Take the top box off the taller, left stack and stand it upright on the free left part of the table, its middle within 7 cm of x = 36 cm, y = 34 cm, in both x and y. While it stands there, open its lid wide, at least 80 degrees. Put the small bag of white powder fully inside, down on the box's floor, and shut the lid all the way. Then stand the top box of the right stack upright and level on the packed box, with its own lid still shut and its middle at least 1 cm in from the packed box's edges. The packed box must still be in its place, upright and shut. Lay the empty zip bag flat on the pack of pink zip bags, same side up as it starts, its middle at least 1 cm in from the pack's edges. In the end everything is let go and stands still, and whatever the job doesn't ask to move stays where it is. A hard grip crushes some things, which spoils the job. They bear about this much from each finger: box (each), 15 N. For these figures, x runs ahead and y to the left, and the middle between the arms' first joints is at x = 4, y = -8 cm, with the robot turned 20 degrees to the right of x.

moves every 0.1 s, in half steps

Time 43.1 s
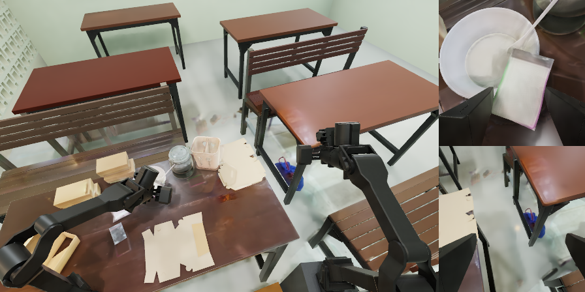C548 R580646374496566575600501505086 L420689363493580559598516489047

L288458459481490536500
L289460429475490535500
L302464402472488532500
L327470377469488529500
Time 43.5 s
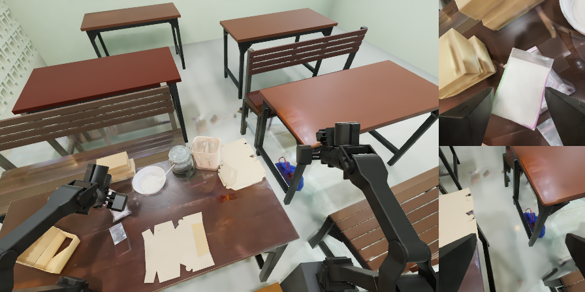C548 R580646374496566575600501505086 L379681347470585544593536492047

L358478366467490523500
L387484362467492517500
L419490369470494512500
L446494388475494507500
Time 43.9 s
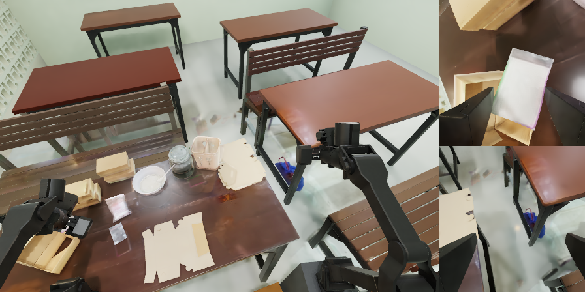C548 R580646374496566575600501505086 L358677321459588523589544488047

L467498416481496503500
L484500448488498502500
L496500479
L500500496
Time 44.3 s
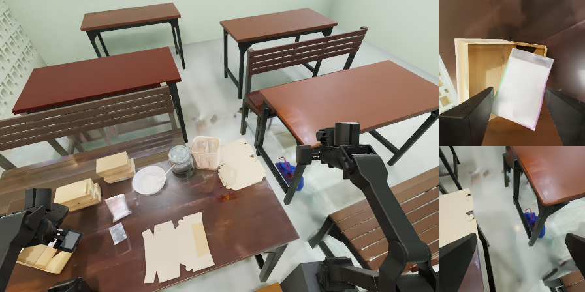C548 R580646374496566575600501505086 L355677312458589517588544486047

hold
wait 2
L483522500496500500500
L447560492487496501500
L439570484485496500500
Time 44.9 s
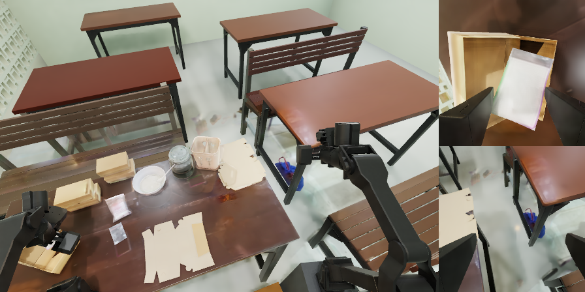C548 R580646374496566575600501505086 L349684311457590511588544485047

L467540491492500499500
L492510499
hold
hold
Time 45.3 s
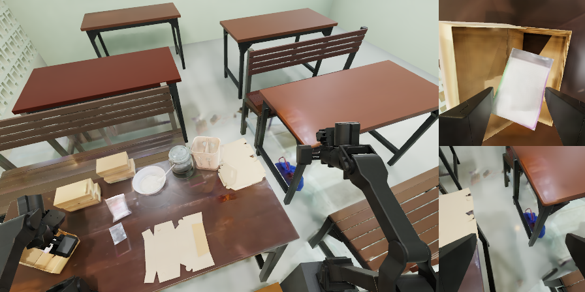C548 R580646374496566575600501505086 L347687310458590510589543484047

hold
L499504502497504501500
L497510503495508502500
L497520503495508502500
L496526500
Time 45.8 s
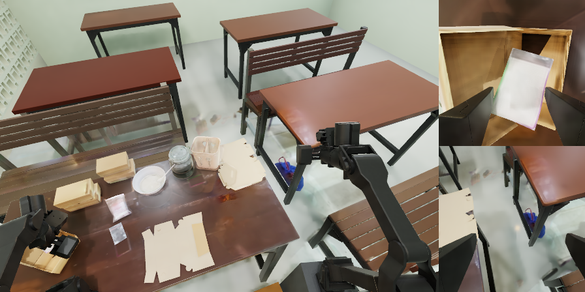C548 R580646374496566575600501505086 L346690310457590509587544479047

L496528500
L496528500
L496528500
L496526500
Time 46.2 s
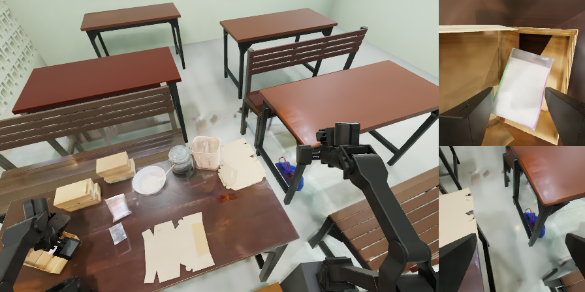C548 R580646374496566575600501505086 L345695311457590509587544479047

L498518499
L498514499
L497514501
L498514499
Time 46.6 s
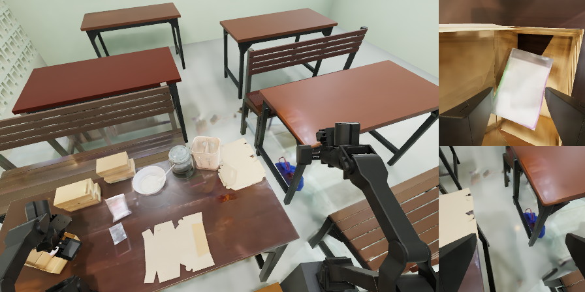C548 R580646374496566575600501505086 L344698311457590509587544480047

L498512499
L500506500
L500504500
L501502498500500500514
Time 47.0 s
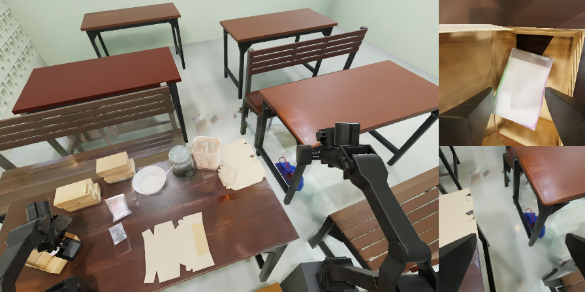C548 R580646374496566575600501505086 L344699311457590509587544479051

L501500498500502500509
hold
hold
hold
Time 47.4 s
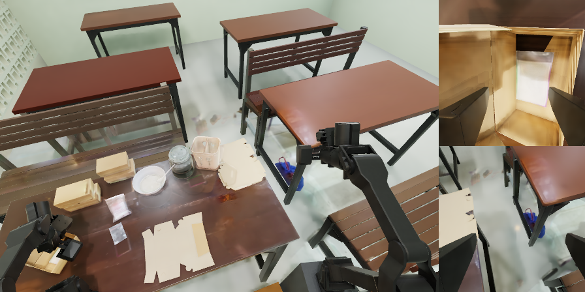C548 R580646374496566575600501505086 L344699311457590510587544478056

hold
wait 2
L502496501
L504490500
L507482499
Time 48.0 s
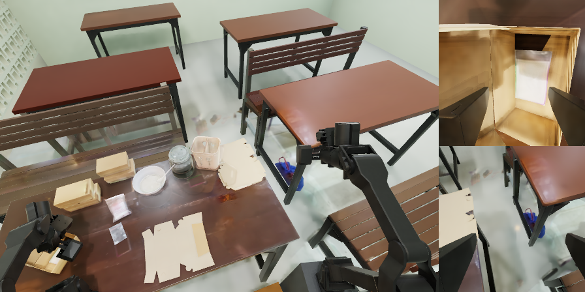C548 R580646374496566575600501505086 L345698311458590510587544478056

L510476497
L512476498
L512476498
L507480499
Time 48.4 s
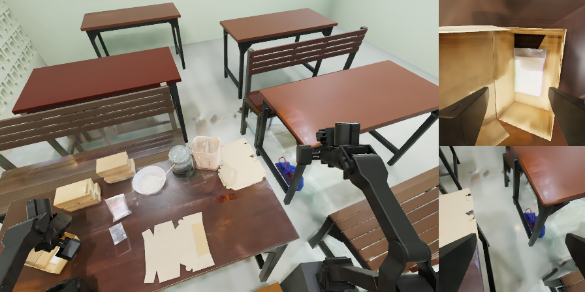C548 R580646374496566575600501505086 L347693310458590510587544478056

L507484499
L503492499
hold
hold
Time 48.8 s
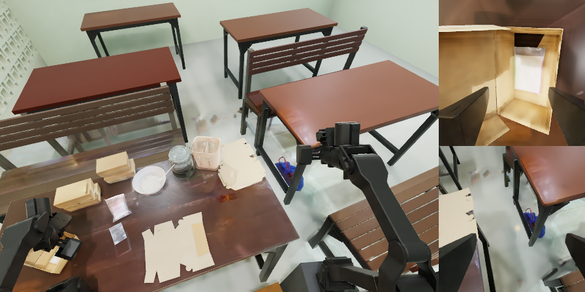C548 R580646374496566575600501505086 L348692310457590509587544479056

hold
hold
L501492498501500498500
L501486496503500497500
L501478496506502496500
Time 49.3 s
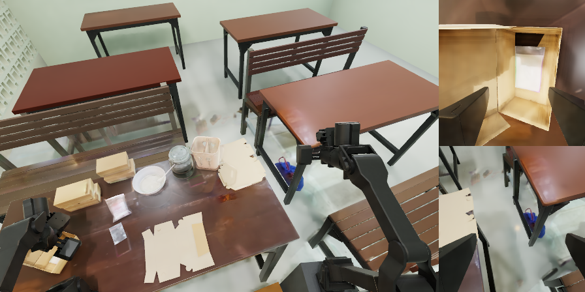C548 R580646374496566575600501505086 L348690309458590511588543479056

L502474494506504496500
L502470494504504495500
L500470494504502495500
L501470496505502498515
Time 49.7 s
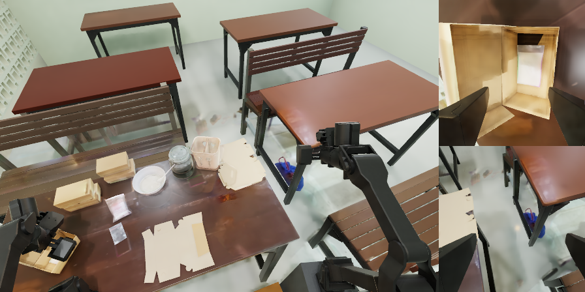C548 R580646374496566575600501505086 L348685308462591515589541479061

L501472496506502500515
L496476499504502501520
L491480501500500500513
L483486504497500497506
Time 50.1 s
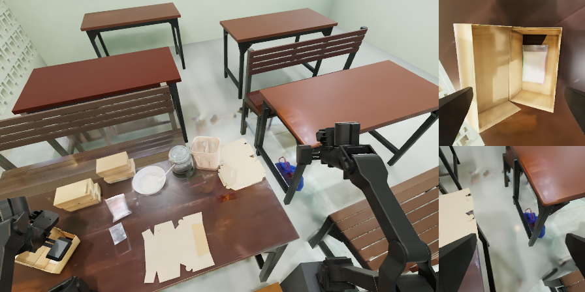C548 R580646374496566575600501505086 L347680308461591516589541479087

L475492507499500493500
L472496506498502488500
L474496507496502488500
L474498507495500481500
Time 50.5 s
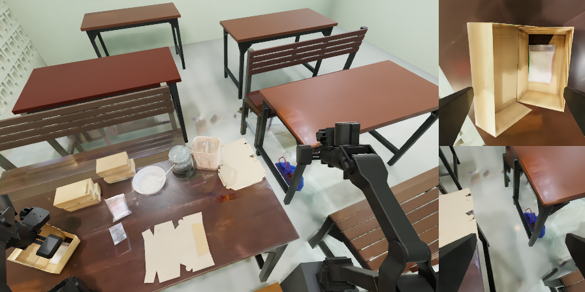C548 R580646374496566575600501505086 L342679309469594515592534478086

L475498507493500474500
L474500507493500469500
L475500507494502467500
L477502504492500467500
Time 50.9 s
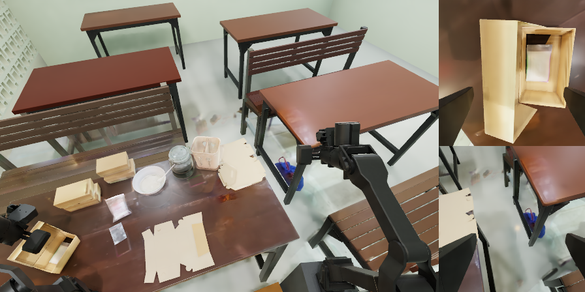C548 R580646374496566575600501505086 L337679310490599510597512477086

L481504503490500466500
L490510504491500464500
L495514502491502462500
L504512500494502472500
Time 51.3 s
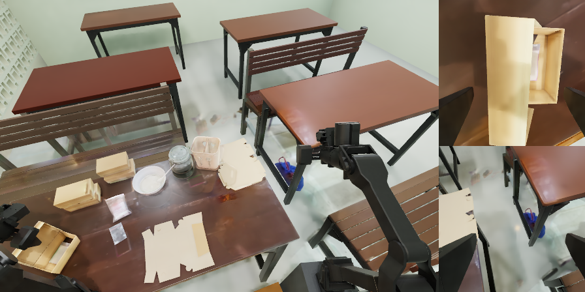C548 R580646374496566575600501505086 L335681311514599504596487477086

L514508497496500483500
L523504496500500496500
L526502495501500503500
L528502494
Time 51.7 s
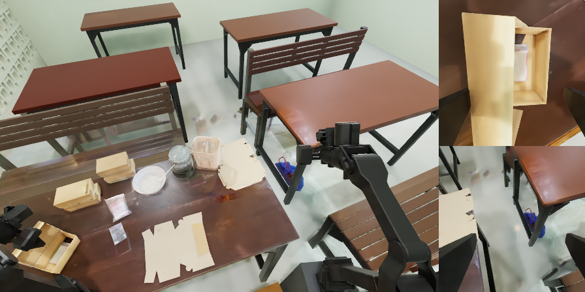C548 R580646374496566575600501505086 L339682310518598503596484477086

L526502493500500504500
L526504493501500507495
L526508493501500507495
L524510494501500507495
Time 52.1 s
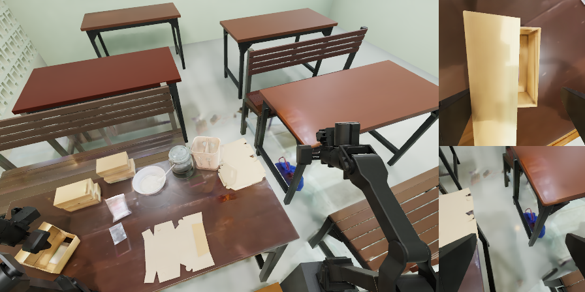C548 R580646374496566575600501505086 L345683308513599504596488476079

L524512494501500507500
L524512494503500510494
L524512494503500510500
L524514494503500510495
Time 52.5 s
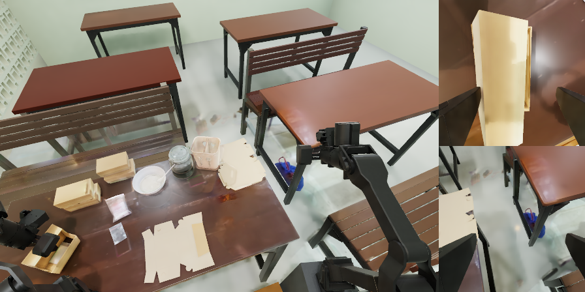C548 R580646374496566575600501505086 L350685307507600505597494476071

L523514496503498508500
L521516496501500507495
L519518497501500507500
L512514498
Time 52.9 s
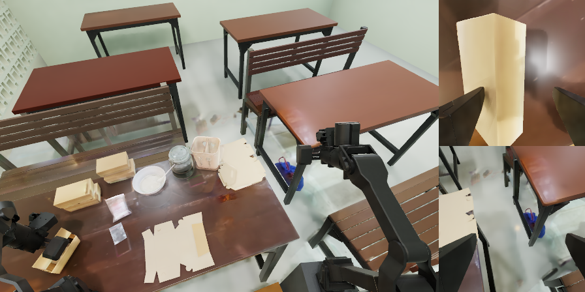C548 R580646374496566575600501505086 L354689306502600507597499476065

L510512497500500504500
L512512496
L512512496500500504500
L510512497502498505495
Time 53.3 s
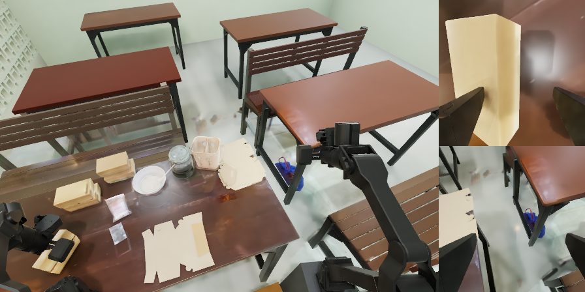C548 R579646374496566575600501505086 L356691306500600507597502476064

L510512497502500505495
L510512497
L509508499
L509506499500500504500
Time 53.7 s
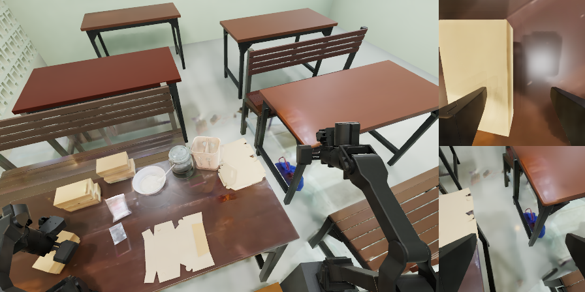C548 R579646374496566575600501505086 L358693305498600508597504476061

L509504499
L507504499
L505490498501500503525
L501478498501498503525
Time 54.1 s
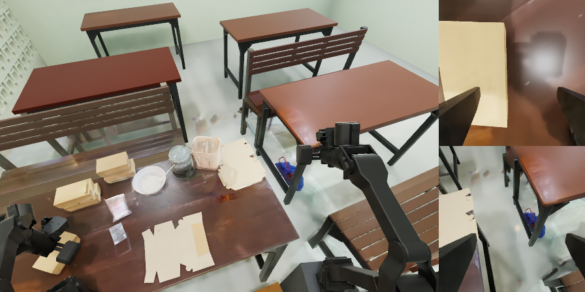C548 R579646374496566575600501505086 L359692305495600508597506476081

L500476500500498500512
L500480500
L499488502
L499496502
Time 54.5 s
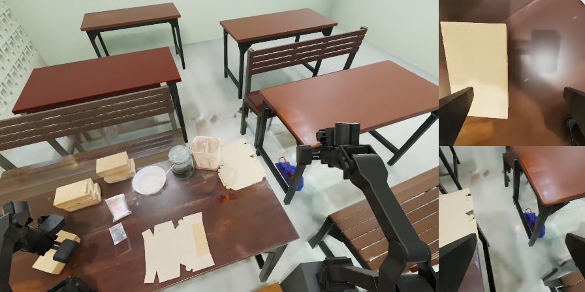C548 R579646374496566575600501505086 L359689305495600508597506477086

hold
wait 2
L499496504500502500500
L496490516502506501500
L490478535504512501500
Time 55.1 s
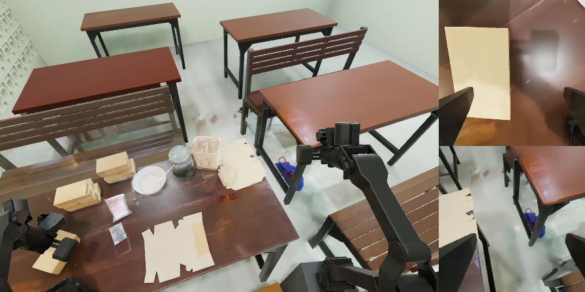C548 R579646374496566575600501505086 L358688307495600509597507475086

L486470552504518501500
L484462571506524500500
L485460587508528501500
L487460603508532501500
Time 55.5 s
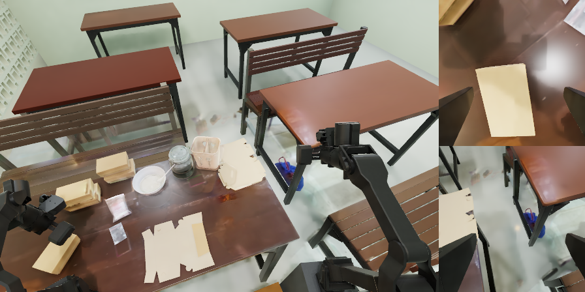C548 R579646374496566575600501505086 L355680322497599514591509459086

L489462614508534501500
L495464625510538502500
L504470631510540502500
L513476634511540500500
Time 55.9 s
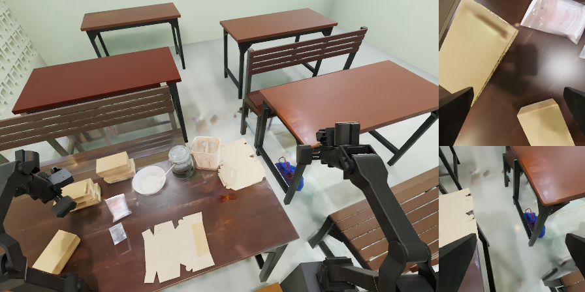C548 R579646374496566575600501505086 L355674348501598521577513437086

L521486637511540500500
L530494635510540502500
L538502627510538502500
L543508618512536503500
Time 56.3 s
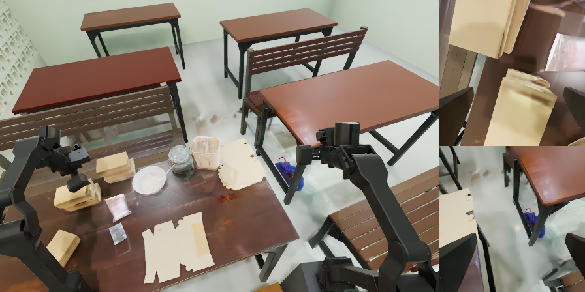C548 R579646374496566575600501505086 L361674374507596527557518420086

L547514605511532500500
L547516592508530501500
L544516578506526500500
L538516560506522500500
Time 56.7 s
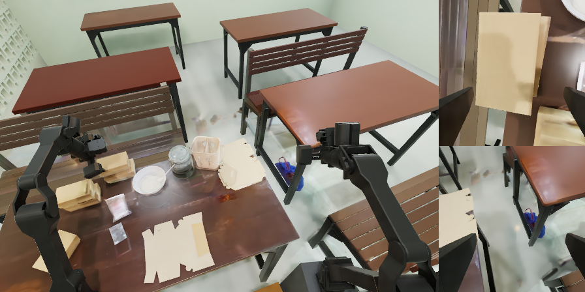C548 R579646374496566575600501505086 L370678392512594530540523412086

L531514542504516500500
L516508524502508501500
L506502511
hold
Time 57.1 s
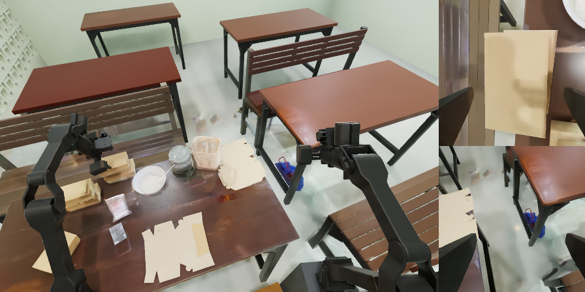C548 R579646374496566575600501505086 L373679396514594531535525410086

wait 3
L499506502
L499512504
L497520507498500499500
L499524508496500499500
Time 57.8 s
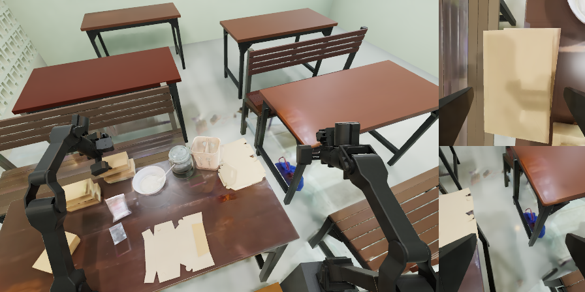C548 R579646374496566575600501505086 L373682397514594530536524410086

L499526508494500498500
L499524508
L496518509496500499500
L497516507
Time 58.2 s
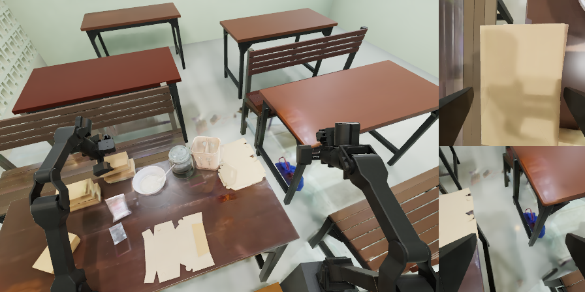C548 R579646374496566575600501505086 L372686399515595528536521409086

L500512506496500499500
L500512506
L500512506
L499514504498500499500
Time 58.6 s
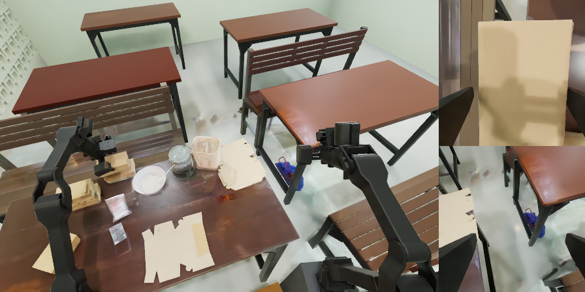C548 R579646374496566575600501505086 L372689400515595526536519409086

L499518502
L500516500
L501510498
hold
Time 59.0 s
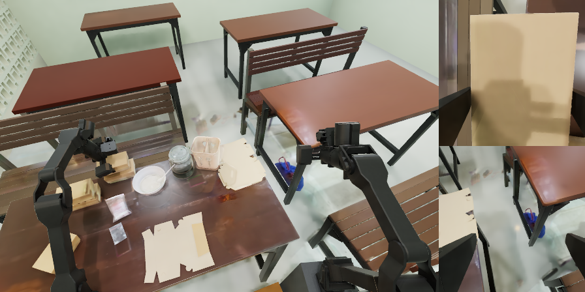C548 R579646374496566575600501505086 L372692400516596525537518409086

L500498500501500498495
L500500500501500498495
L500498500500500500495
L500500500500500500495
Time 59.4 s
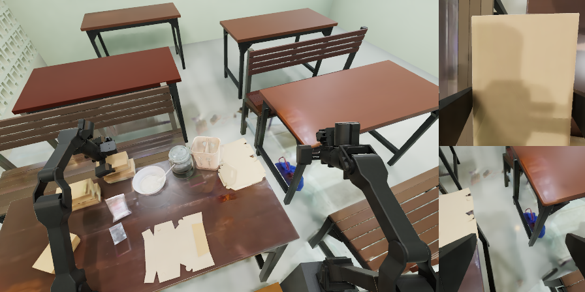C548 R579646374496566575600501505086 L372691400516595525537518409082

L500500500500500500495
L501498498509500504508
L503494497517500507500
L503492493528500511500
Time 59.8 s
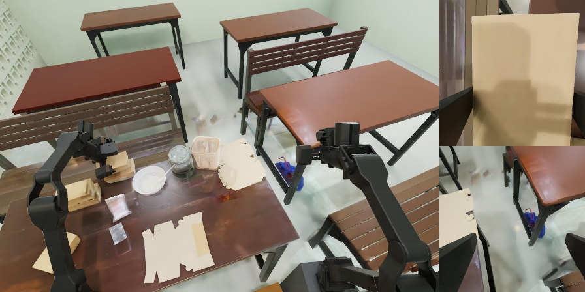C548 R579646374496566575600501505086 L372691399512593535535529411082

L504490491533500513500
L504490489537500515500
L504490489535500514500
L505488487536500512500
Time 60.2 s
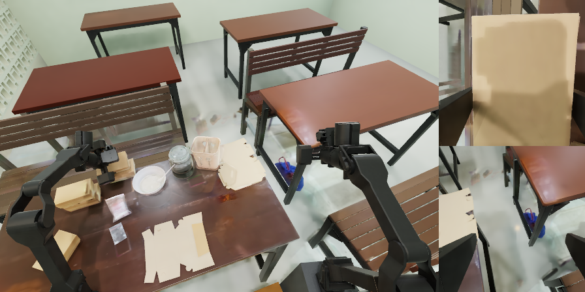C548 R579646374496566575600501505086 L373689397505583555532551420082

L505488487536498512500
L504482491526498510500
L500478494515500506500
L499472497507500503500
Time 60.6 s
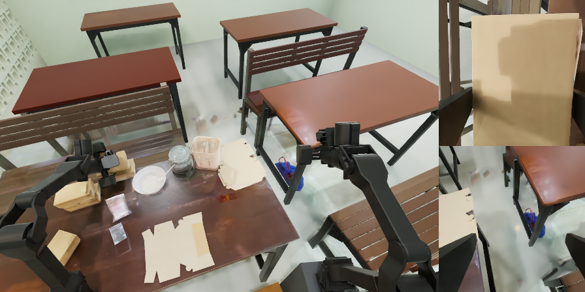C548 R579646374496566575600501505086 L374685396500574567528565429082

L500474494
L500472494
L500472494
L500472494
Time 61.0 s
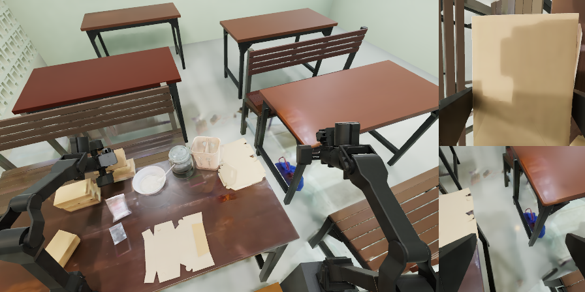C548 R579646374496566575600501505086 L374680394500573568528565430082

L499472493
L500470494
L499472493
L500476494
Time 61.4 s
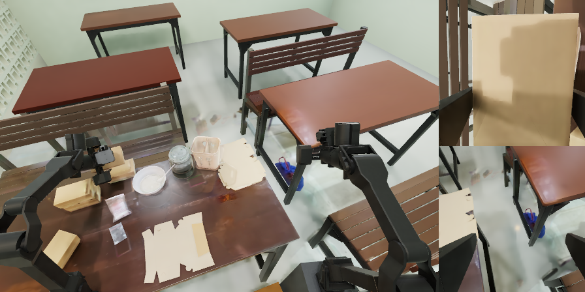C548 R579646374496566575600501505086 L374675393500573568528565430082

L500482496
L499490497
L498496499
hold
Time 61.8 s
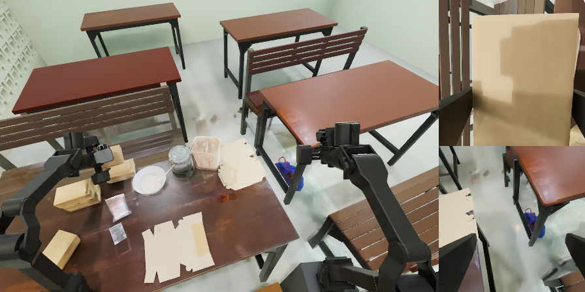C548 R579646374496566575600501505086 L374673393500573568528565430082

hold
L498496495498498499500
L487492478498492499500
L475488454498484499500
L464486428496476499500
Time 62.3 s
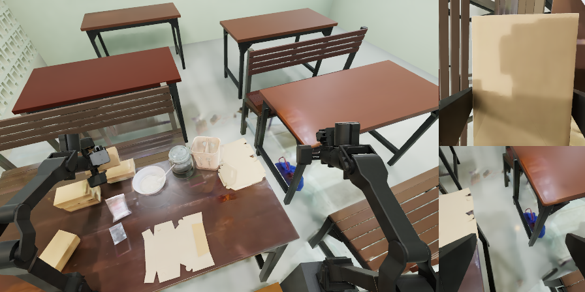C548 R579646374496566575600501505086 L371671386495574567533564431082

L458488406497468497500
L455490387497462497500
L453496374497458497500
L453504363497456497500
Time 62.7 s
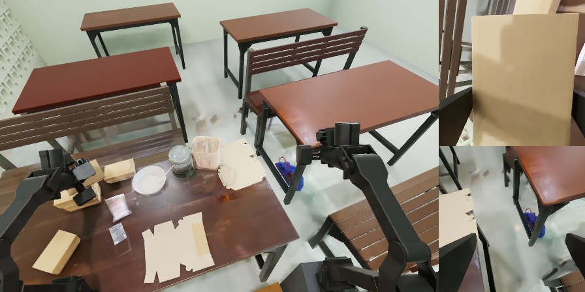C548 R579646374496566575600501505086 L362668363479576562552562441082

L456516357499454497500
L461526355500452500500
L466536359500452500500
L471542368500454500500
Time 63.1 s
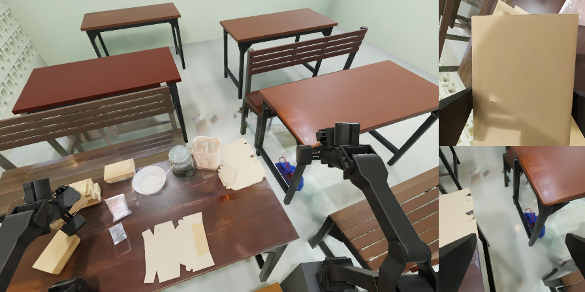C548 R579646374496566575600501505086 L355674334460576552568562461082

L475546378502458501500
L482548394504462501500
L485548412504466501500
L489540431502472501500
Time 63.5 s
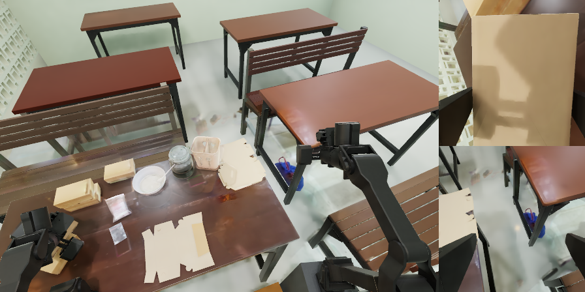C548 R579646374496566575600501505086 L351683314448575541575563481082

L492532450502480501500
L495518470502488501500
L498508488
hold
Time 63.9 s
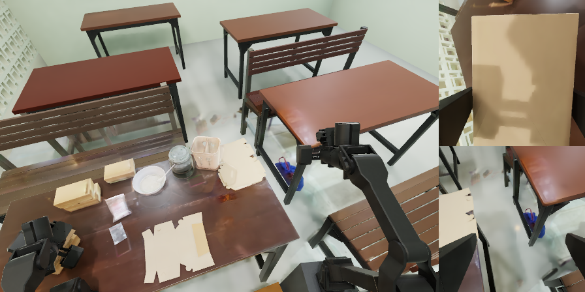C548 R579646374496566575600501505086 L350686309444574538576564487082

hold
hold
hold
L498506499499500497500
L498512499
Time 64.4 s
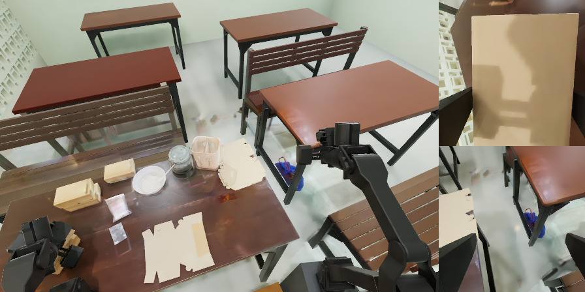C548 R579646374496566575600501505086 L350687308445574538576563487082

L495514502496500488500
L492510503495500481500
L492504503497502481500
L495506502496502483500
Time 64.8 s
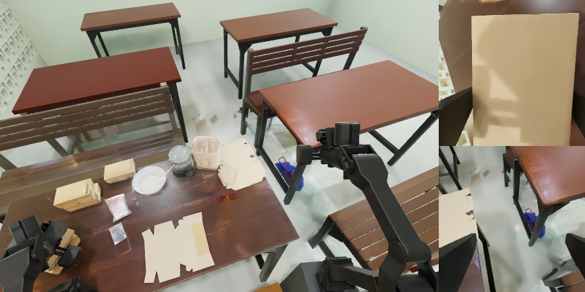C548 R579646374496566575600501505086 L349688309453581536583554485082

L493506501496500483500
L494504504497500481500
L497502503498500488500
L497504501496502488500
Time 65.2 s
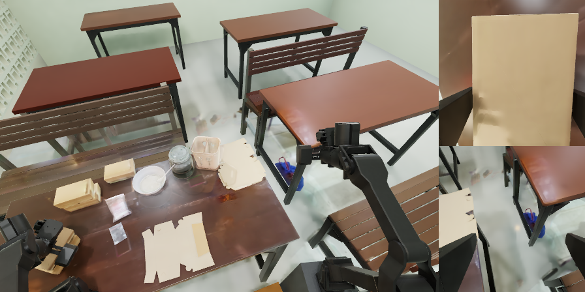C548 R579646374496566575600501505086 L348689309462586533588545484082

L496506500495502485500
L493506501497500481500
L495504502497500486500
L496504500495500485500
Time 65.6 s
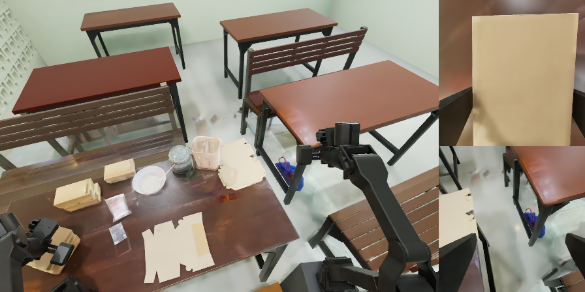C548 R579646374496566575600501505086 L347690309471591531592535484082

L495506502496502483500
L495506502497502481500
L497506501495500485500
L496506500495500485500
